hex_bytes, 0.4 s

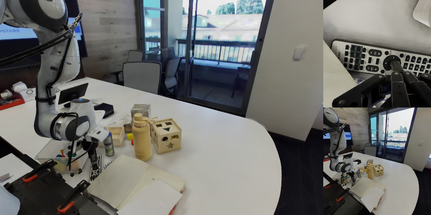R -336 606 624, -3 100 1, -46 -2 89, 0. Camera 653, -1 43 90, 100 1 0

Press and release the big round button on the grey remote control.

8037FE89D800800800FFF
